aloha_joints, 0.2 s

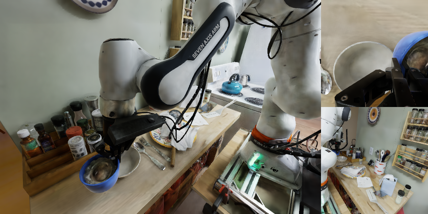R joints 27 19 32 -118 -11 142 64, 313 536 128, 0 14 -99, 0 99 14, 7. Camera 21 644 473, 62 -63 -46, -70 -72 4
[0.474, 0.329, 0.563, -2.062, -0.193, 2.474, 1.123, 0.08]

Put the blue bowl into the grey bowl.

[0.346, 0.245, 0.570, -2.164, -0.105, 2.505, 0.942, 0.00]
